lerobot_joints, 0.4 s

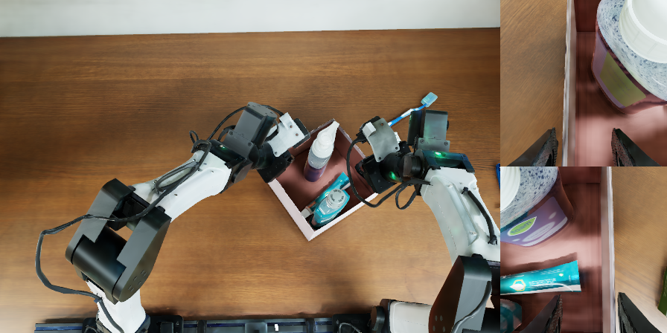R joints -8 84 52 -36 -19 -35, 327 -236 101, 40 29 -87, 53 -85 -4, 34. L joints -36 109 67 -9 15 18, 364 -68 88, 35 -57 -75, -84 -54 2, 35. Camera -1 7 920, 37 0 -93, -1 -100 -1
{"right_j1.pos": -7.9, "right_j2.pos": 84.4, "right_j3.pos": 51.6, "right_j4.pos": -35.7, "right_j5.pos": -19.4, "right_j6.pos": -34.5, "right_grip.pos": 35, "left_j1.pos": -36.2, "left_j2.pos": 108.5, "left_j3.pos": 67.3, "left_j4.pos": -8.9, "left_j5.pos": 14.7, "left_j6.pos": 17.8, "left_grip.pos": 35}

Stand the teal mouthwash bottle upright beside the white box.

{"right_j1.pos": -5.1, "right_j2.pos": 72.7, "right_j3.pos": 56.7, "right_j4.pos": -43.6, "right_j5.pos": -15.9, "right_j6.pos": -23.9, "right_grip.pos": 71, "left_j1.pos": -32.9, "left_j2.pos": 96.2, "left_j3.pos": 59.8, "left_j4.pos": -10.6, "left_j5.pos": 13.6, "left_j6.pos": 15.9, "left_grip.pos": 36}
